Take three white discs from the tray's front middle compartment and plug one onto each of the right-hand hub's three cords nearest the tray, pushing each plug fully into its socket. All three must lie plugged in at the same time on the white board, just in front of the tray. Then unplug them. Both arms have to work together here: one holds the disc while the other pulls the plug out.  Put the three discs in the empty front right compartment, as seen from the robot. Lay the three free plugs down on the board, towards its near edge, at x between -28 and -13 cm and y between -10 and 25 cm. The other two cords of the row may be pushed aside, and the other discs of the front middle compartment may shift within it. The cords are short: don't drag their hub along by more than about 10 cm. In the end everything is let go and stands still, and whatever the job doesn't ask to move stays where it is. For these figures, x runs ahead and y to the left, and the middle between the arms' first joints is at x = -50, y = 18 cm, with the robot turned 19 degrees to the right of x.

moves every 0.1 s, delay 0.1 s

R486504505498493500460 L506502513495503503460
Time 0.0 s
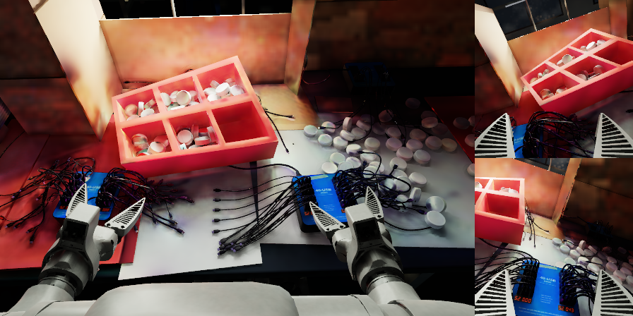C550 R556655351498539592595471514119e533612190 L425648348497536593595530492119e374588211

R473508511496486500460 L513504527490506505460
R479504511498489501460 L512495526495506505460
R479502512499489501460 L510490530497506506483
R472508513497486500460 L513499531491507506493
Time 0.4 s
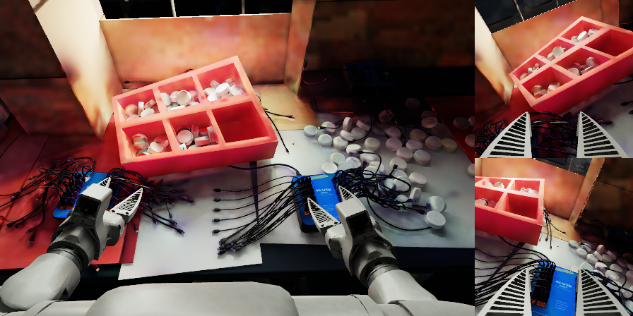C550 R547657353485543589592472529054e539620194 L430652355501547588593532482062e370595222

R479505511498489500480 L506490531496505507500e486507562
R479503512498489500495 L505487535497506508500e484485572
R472507513496486500500 L511497535492508508500
R480504511498489500500 L503491532496505507500
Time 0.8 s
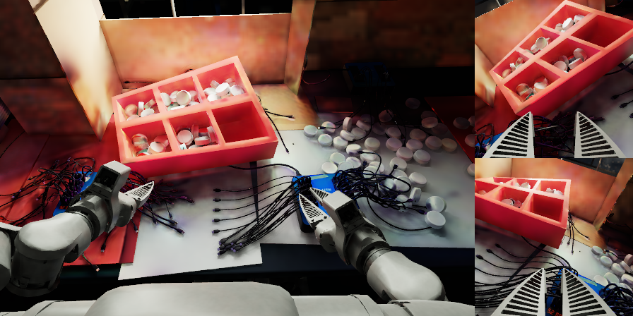C550 R536661357469547582585475547022e549631202 L435654363506560580589534469058e365596247

R481503512498489500500 L501486536498504507500
R472507513496485501500 L511498533492506506500e504459568
R481504512498489500500 L500486535497504507500e505494549
R482503513499489499500 L509482541495506507500e510523561
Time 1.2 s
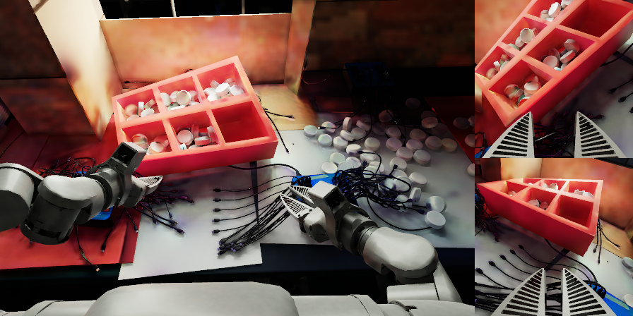C550 R526664361454551573575478562022e559640216 L437657371506569573584536459058e364581270

R473508513497486500500 L516482548493509507500e519525577
R480505511497489500500 L519479545495509506500e518513568
R481505511498489500500 L523479547494510507500e525499573
R473510511497486501500 L521479550493510507500e530485572
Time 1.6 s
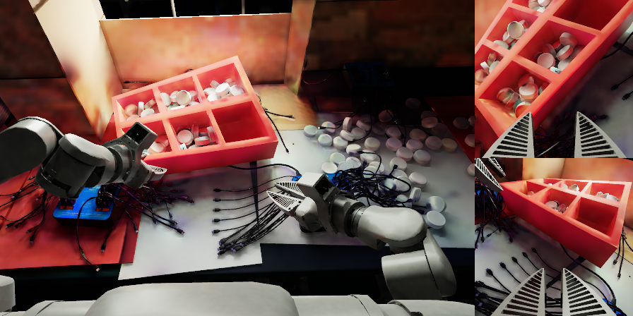C550 R517667364443554562563481575022e567645230 L440659381506578563578535449058e368587289

R481506510498489500500 L514478540497506504500
R483505511498489500500 L514482534496505503500
R474511509497485500500 L515499530490507505500
R483507510499489500500 L508484533496505504500e522450530
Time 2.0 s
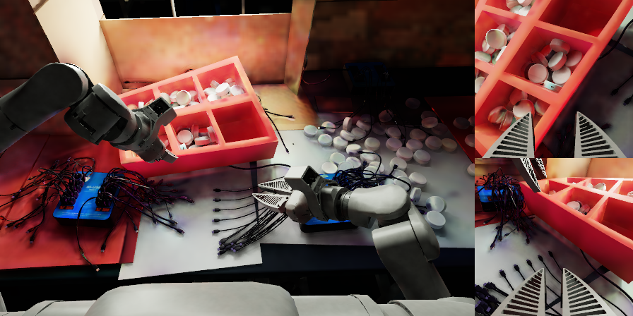C550 R508672366432556548549486586022e572648244 L446660393506586551569533436058e378579310

R484508510499489500500 L510479536497505504500
R475516506497484501500e519495542 L513493536492506505500
R485508508499489500500e520493533 L512489528495505503500
R491510511499490499500 L512491525497504502500
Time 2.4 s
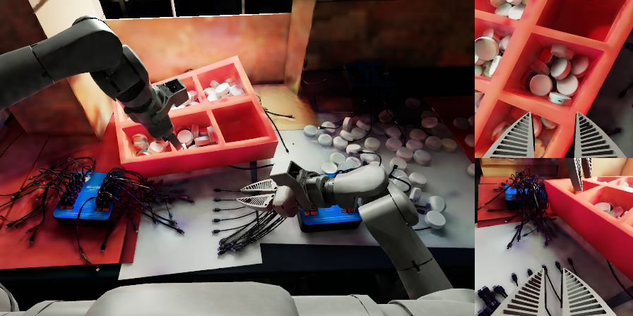C550 R498678367424557532532490594022e577647258 L449658405504591541562530428058e391561323

R478518506497485500500 L509507524495504504500e539476519
R486510509499490500500 L508506515496503503500e532477513
R488507510500491500500e510490532 L508498519
R483513504498488501500e510488535 L503508517
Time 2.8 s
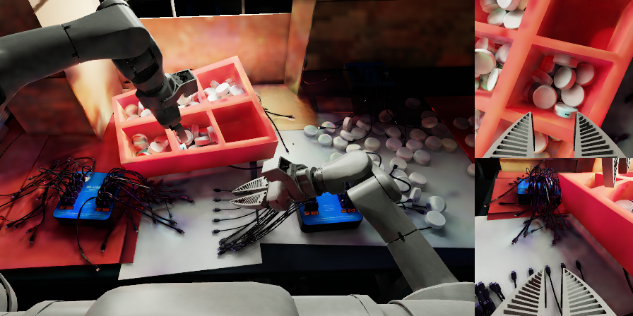C550 R491685368420558516516494599022e578646271 L452660413502593536558528423058e402554329

R491512512499490499500 L501515512
R495503510500495500500 L502510507e511493503
R493501508500496501500 L501509505e511490502
R491506503499494500500e504491521 L502501510
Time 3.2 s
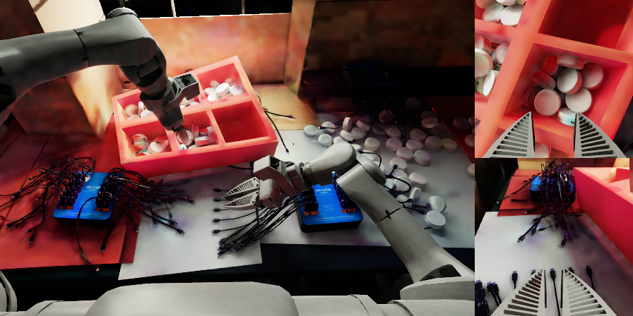C550 R487690369419558505505497600022e579643282 L452666416502594535558528423058e406554331

R491505504500494500500e507488522 L502503508
R499501511501496500500 L500506504
R497500508501497500500 L499507504
R494500504500497500500 L500506503e508495501
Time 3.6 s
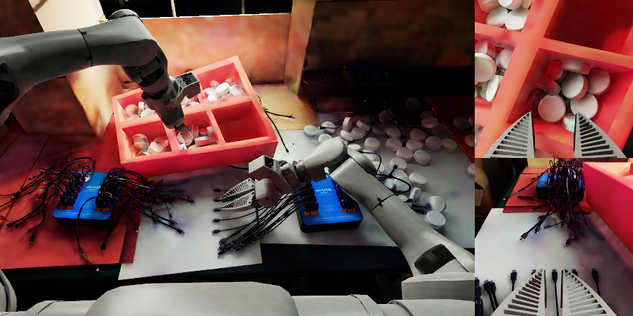C550 R484693369419558498497499600022e580640288 L452667419502593536558529423058e408553332

R495501502e505492512 L500505502e508493501
R496501503500497500500e508490512 L502498506
R501500507 L501500505
R498499506501498501500 L500503503
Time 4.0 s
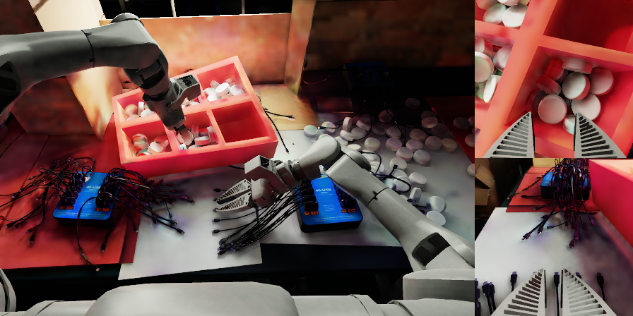C550 R482695369419558494493500600022e580638292 L452669420502593536558529423058e411552332

R497499501 L500503502
R498498501e503496504
R498498501e504496503
R501497504
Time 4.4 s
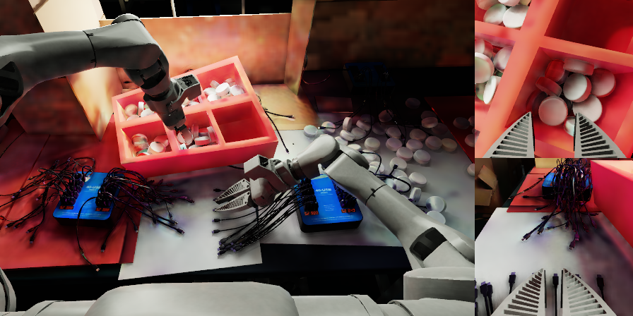C550 R481695369419558493491500600022e580637294 L452670420502593536558528423058e411552332

R500498502
R499498501
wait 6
R497504500 L500508503
R494509499 L500516506
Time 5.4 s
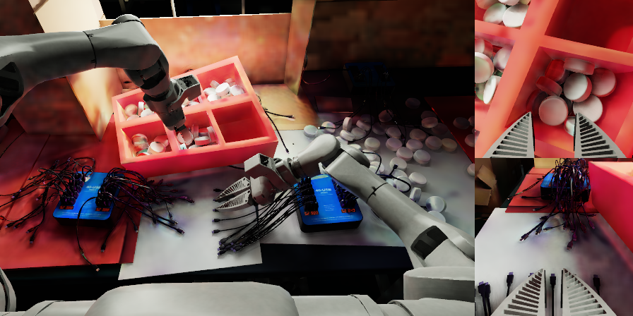C550 R481695370419558493492500600022e580637294 L452670421502593537558529423058e411552333

R494509499 L500517504
R497508500 L501514503
R499508500e505495504 L501511503
R500507500e507494504 L501509502
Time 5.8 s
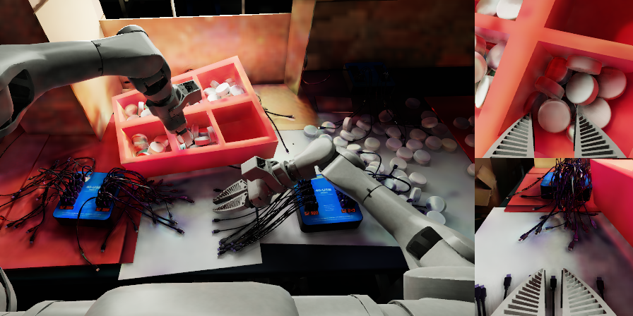C550 R478697369418557493491500600022e579637295 L452676423502593537558529423058e413555334

R504501505 L501506502
R502501503 L501504501
R501502500 L501502501
R500502500
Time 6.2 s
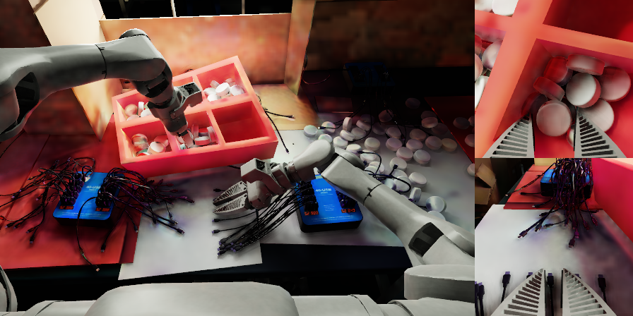C550 R479698370419558493492500600022e580636295 L452678423502593536558528423058e415557334

R500502500 L500501500500500500492
Re503497502 L500501500500500500492
Re503497502 L501502500500500500484
R502500502 L501501499500500500484
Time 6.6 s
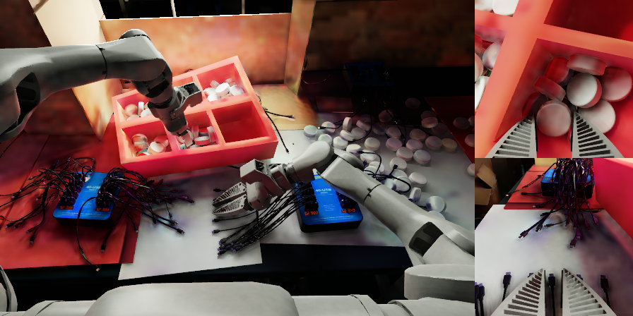C550 R479699369418557493491500600022e581636296 L452678424502593536558529423049e415557335

L501500500500500500484
L501500500500500500492
L501500499500500499492
R500501500500500500492 L500500500500500499492
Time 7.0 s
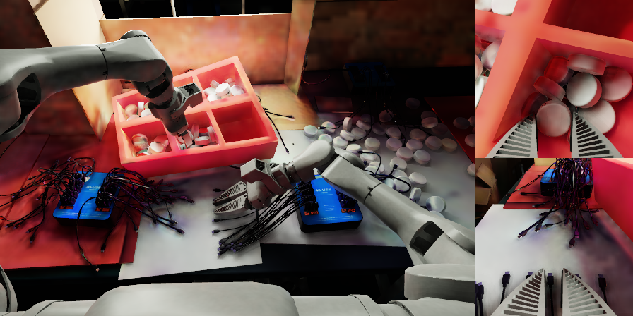C550 R479699370418558493492500600022e581635296 L452678424502593536558529423048e415557335

R500501500500500500492
R500500500500500500489
R500500500500500500491
R500500500500500500493
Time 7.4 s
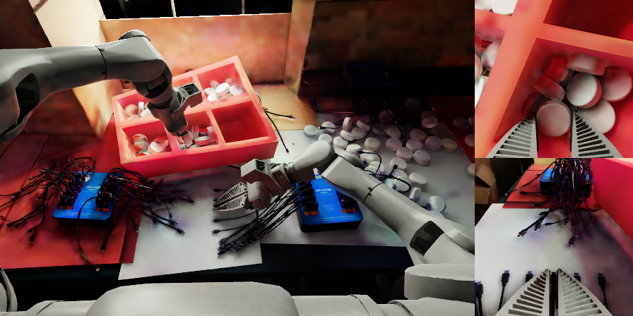C550 R479699370419558493492500600008e581635296 L452678424502593536558528423048e414557334

R500500500500500500495
R500500500500500500495
L503487498
L506474497
L509466492499502501490
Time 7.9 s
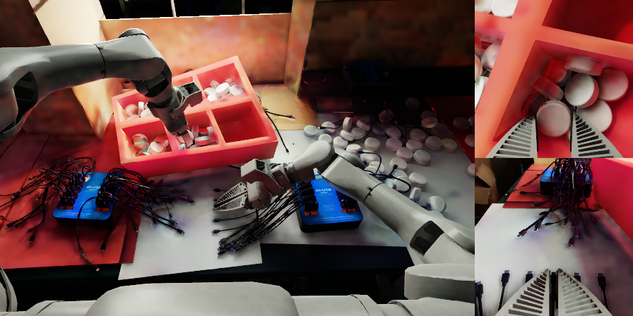C550 R479699370419558493492500600008e581635296 L453676423503593536558528423048e414555334

L509465487498505501490
L509469485498505500490
R501495498e507494503 L505475481499506501490
R502491496500499500493e510492503 L505480473498507502490
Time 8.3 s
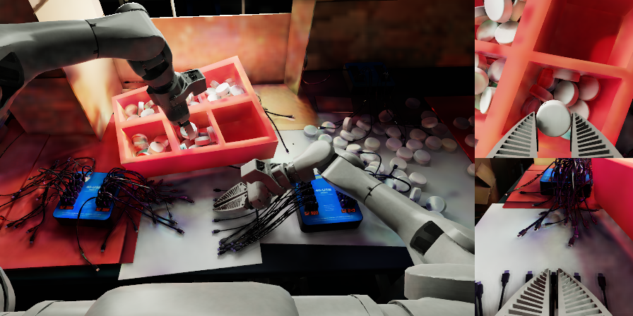C550 R479699369419558493492500600008e582635296 L457664417505594533553526419048e413547332

R505489498 L505481469497507502490e493477489
R504494499 L502488482498504501490e499481492
R503498493500497499493 L502491482499505500490
R503498488499495500493 L504495471498507500490
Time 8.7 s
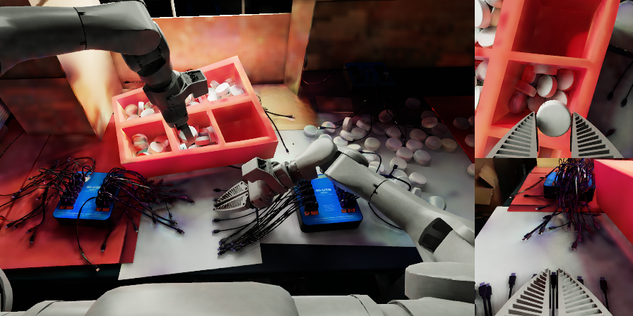C550 R480696368419558492490499599008e585633296 L459659407506595529545523414048e410541328

R503498485500494500493 L503497464497507500490
R503500491500496500493 L501498477498504501490
R503500490500496500493e506493504 L500500477498504501490
R504500487500495499493e508491504 L501501468497506501490
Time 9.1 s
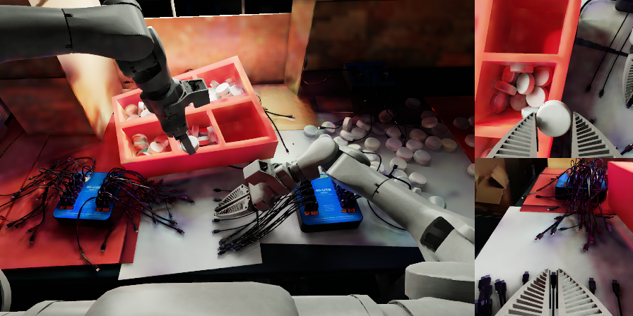C550 R481696362419557486483500599008e585632296 L461658396509596526538520410048e406538325

R506496491501494499493 L500501463497507501490e491489490
R502496493501496500493 L499500477498504501490e497489492
R500499498 L503501481499505500490
L503507473498507500490
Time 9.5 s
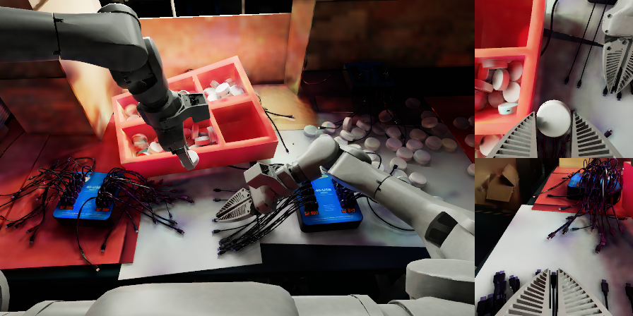C550 R482695359421558482478500597008e587630298 L462660384510597521531517406048e403535322

Re505494503 L502510466497509501490
Re505493504 L501505480498506501490
R502496504 L502510483499505501490
L503519479498506501490
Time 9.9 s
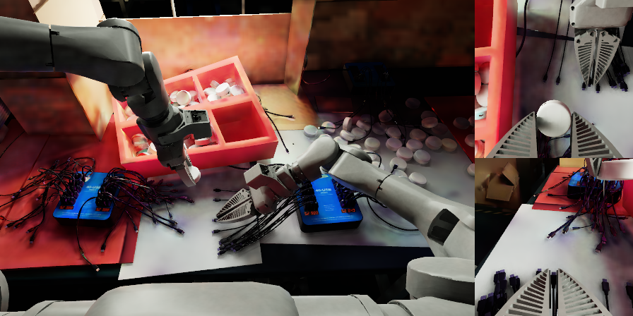C550 R482695359421558482477500597008e588629298 L464663374511598516521513403048e401535321

R500501498 L503524473497507501490
R500501498 L501515484498505500490
L501518487499505500490
Re504493504 L503526484498506501490
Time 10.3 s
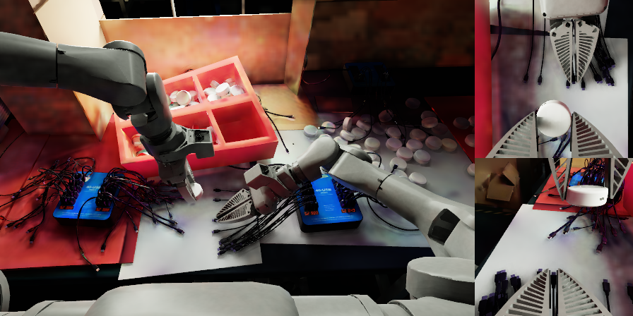C550 R482695358421558482477500597008e589628298 L465670366512599512513510401048e401538323

Re504493504 L503532480497507501490
R501498505 L502520488498505501490
L502519489498504500490
L502521491499505500490
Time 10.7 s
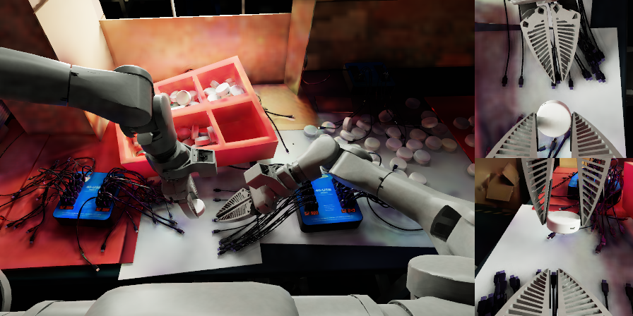C550 R482695359421558482477500597008e590627299 L466680360512599507506507400048e403543326

L501522489499504501490
L502517492499503501490
L501512496
Re504494503 L500510500e499510503
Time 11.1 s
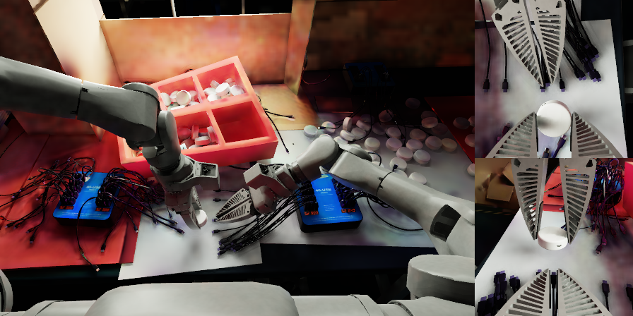C550 R482695359421558482477500597008e590627299 L467687356512599505501505400048e404547328

Re504493503 L499510502
R502498504 L498509502
L498507503
R500501498 L499506504
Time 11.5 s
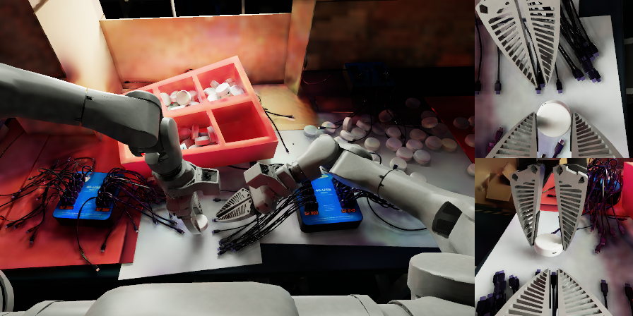C550 R482695359421558482477499597008e590626300 L467691355512599504501504400048e404550329

L499506504
L499505503
L499505503
L499505503
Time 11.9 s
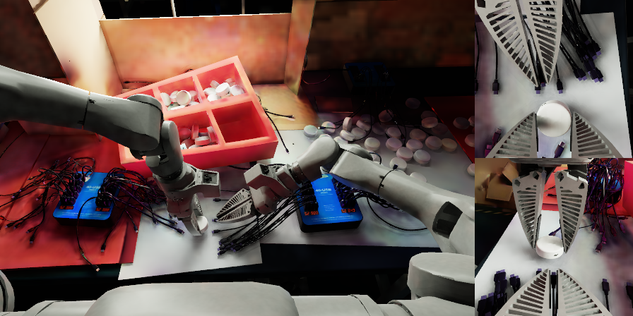C550 R482695359421558482477500597008e591625300 L467693355512599504501504400048e404551329

L499503504
L499501504
L499500503
L499500503
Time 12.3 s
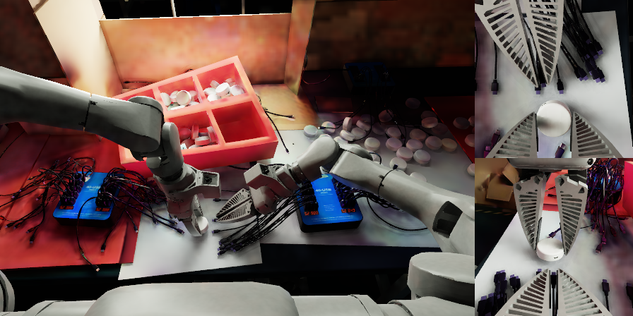C550 R482695359421558482477500597008e591625300 L467694355512599504501504400048e405552330

L499500503
L499500502
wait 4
R498500500 L500501501501507503490
R497500499 L501501501502514507490
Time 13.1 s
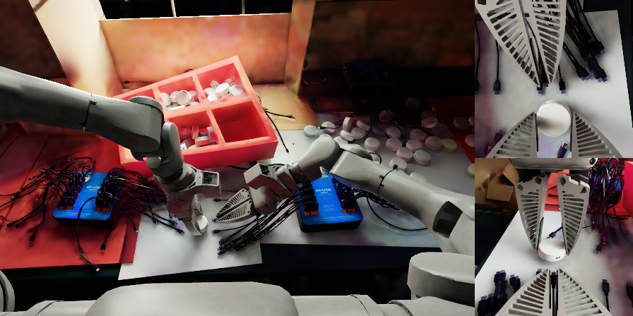C550 R482695359421558482477500597008e591625300 L467694356511599505499505400048e406552330

R496500499 L504500500502516508490
R495501499 L504499501503516508490
R497501499 L504500501503516509490
L504500501503516509490
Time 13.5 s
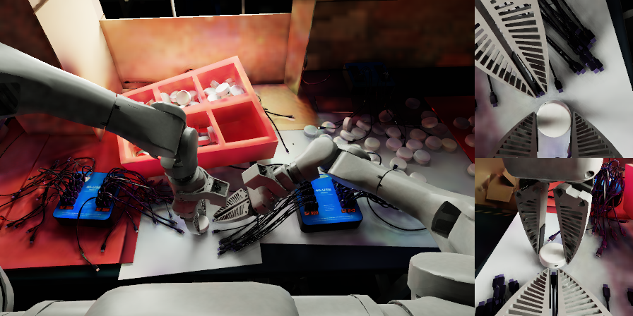C550 R480695358420558482477499597008e590625300 L468695357502600508476508403048e416549333

R501502500 L502499500502510505490
R501502501 L501499500500503502490
R501502501
R501502500 Le497503500
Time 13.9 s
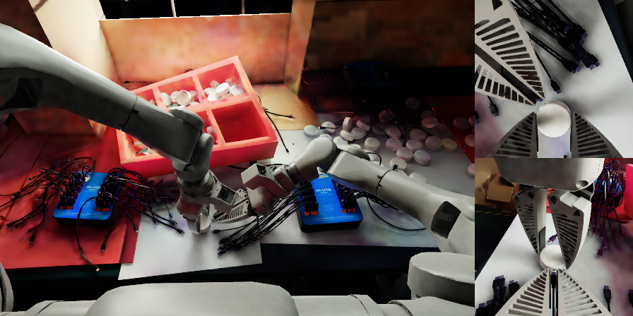C550 R480695358420558482477499597008e590626300 L469695357496599510465508407048e424547334

Le495503500
L500500497
hold
hold
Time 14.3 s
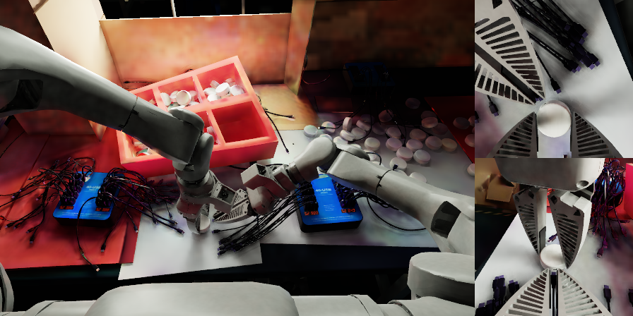C550 R480695358420558482477500597008e590626300 L469695357496599510465508407048e423548334

hold
hold
hold
hold
